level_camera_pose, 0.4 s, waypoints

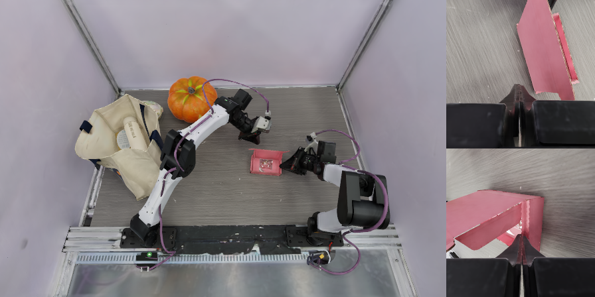R 234 921 449, -57 61 55, 69 72 -7, 0. L 126 861 528, 74 61 -28, -37 3 -93, 0. Camera 962, -2 87 50, 100 2 0
R558730362443561555569572493000 L532715382574561472463503407000

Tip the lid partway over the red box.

L533715378575557466460499408000
